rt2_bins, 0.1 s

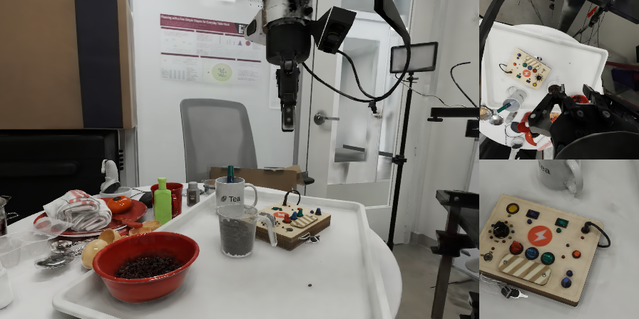R 485 -4 269, -9 12 -99, -26 96 14, 45. Camera 361 491 293, 39 -90 -17, -92 -40 2

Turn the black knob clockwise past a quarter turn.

0 131 121 121 127 126 133 116
